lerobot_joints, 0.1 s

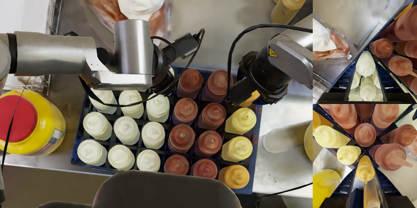R joints -85 -63 95 -88 75 -60 -2, 377 -212 156, -12 14 -98, 75 66 0, 55. L joints -91 39 -94 -94 -102 -54 -121, 394 -2 158, 16 -20 -97, -76 -65 1, 55. Camera 126 -13 1169, 19 2 -98, 10 -100 0
{"right_j1.pos": -85.1, "right_j2.pos": -62.8, "right_j3.pos": 95.3, "right_j4.pos": -88.5, "right_j5.pos": 75.4, "right_j6.pos": -59.9, "right_j7.pos": -2.1, "right_grip.pos": 54, "left_j1.pos": -90.9, "left_j2.pos": 38.9, "left_j3.pos": -94.0, "left_j4.pos": -94.2, "left_j5.pos": -101.7, "left_j6.pos": -53.6, "left_j7.pos": -121.4, "left_grip.pos": 53}

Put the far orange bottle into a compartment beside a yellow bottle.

{"right_j1.pos": -84.4, "right_j2.pos": -61.9, "right_j3.pos": 95.2, "right_j4.pos": -87.2, "right_j5.pos": 75.3, "right_j6.pos": -60.0, "right_j7.pos": -2.6, "right_grip.pos": 71, "left_j1.pos": -90.4, "left_j2.pos": 38.3, "left_j3.pos": -94.5, "left_j4.pos": -93.4, "left_j5.pos": -102.3, "left_j6.pos": -53.5, "left_j7.pos": -121.5, "left_grip.pos": 71}
